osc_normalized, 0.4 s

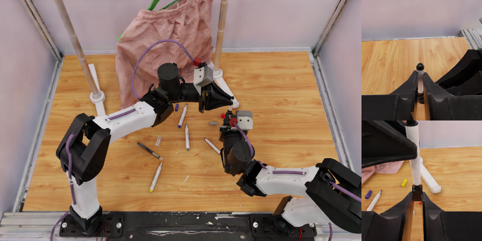R 302 -141 192, 100 -3 6, -3 -100 -3, 12. L 313 -131 264, -5 -100 3, -100 5 -1, 8. Camera -171 -9 979, 50 3 -86, 0 -100 -3

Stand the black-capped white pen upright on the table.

[0.003, 0.002, 0.018, 0.007, -0.013, 0.002, 0.22, -0.008, 0.005, -0.010, 0.007, 0.009, -0.004, 1.00]
